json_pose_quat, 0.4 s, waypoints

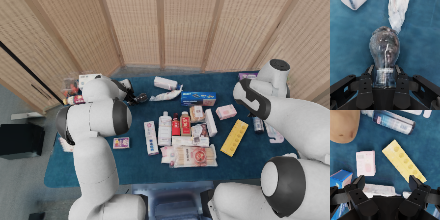R 423 -384 222, 0 0 -100, -98 -20 0, 80. L 629 212 25, 14 -46 -88, -96 -29 1, 35. Camera 8 39 1064, 46 -1 -89, -6 -100 -2
{"right": {"position": [0.423, -0.384, 0.222], "rotation": [0.001, 0.774, -0.633, -0.001], "gripper": 0.080}, "left": {"position": [0.629, 0.212, 0.025], "rotation": [0.149, 0.780, -0.575, 0.197], "gripper": 0.035}}

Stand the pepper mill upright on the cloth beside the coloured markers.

{"left": {"position": [0.628, 0.213, 0.059], "rotation": [0.150, 0.779, -0.575, 0.197], "gripper": 0.000}}
